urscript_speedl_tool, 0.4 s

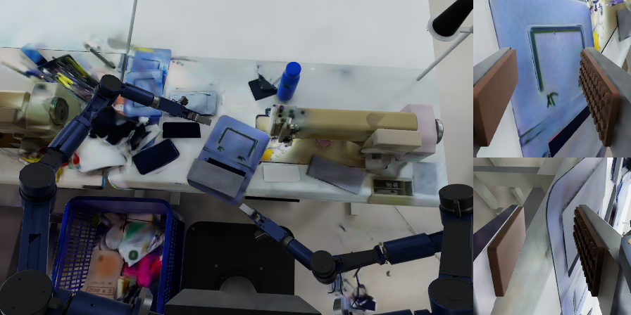R 36 1151 125, -67 46 58, -35 -89 30, 30. L -109 1101 430, 82 55 -15, 46 -79 -41, 37. Camera 1174, 0 97 26, 100 0 0

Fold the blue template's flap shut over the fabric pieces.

speedl(in_tool([-0.001, -0.017, 0.023, 0.00, 0.01, 0.01]), a=5) # right
rq_move(166) # right
speedl(in_tool([-0.029, 0.005, -0.003, -0.10, 0.05, -0.01]), a=5) # left
rq_move(100) # left
